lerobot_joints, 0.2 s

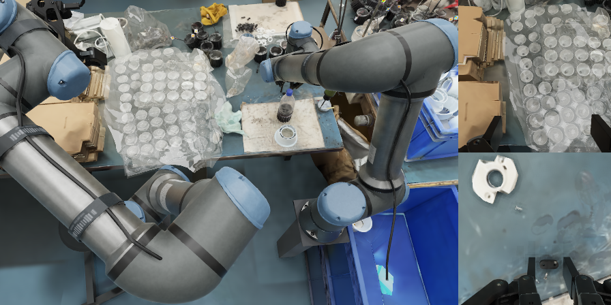R joints -75 -115 -108 -47 90 36, 579 -288 25, 0 0 -100, -38 -93 0, 30. L joints -44 -53 -110 -85 70 41, 373 363 430, 49 0 -87, 0 -100 0, 88. Camera -194 24 961, 46 -3 -89, -9 -100 -1
{"right_j1.pos": -75.2, "right_j2.pos": -114.9, "right_j3.pos": -108.2, "right_j4.pos": -46.8, "right_j5.pos": 90.2, "right_j6.pos": 36.1, "right_grip.pos": 34, "left_j1.pos": -44.5, "left_j2.pos": -53.0, "left_j3.pos": -110.2, "left_j4.pos": -85.2, "left_j5.pos": 69.5, "left_j6.pos": 40.5, "left_grip.pos": 100}

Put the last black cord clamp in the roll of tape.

{"right_j1.pos": -75.2, "right_j2.pos": -116.0, "right_j3.pos": -108.7, "right_j4.pos": -45.4, "right_j5.pos": 90.2, "right_j6.pos": 36.2, "right_grip.pos": 33, "left_j1.pos": -44.5, "left_j2.pos": -53.0, "left_j3.pos": -110.2, "left_j4.pos": -85.2, "left_j5.pos": 69.5, "left_j6.pos": 40.5, "left_grip.pos": 100}
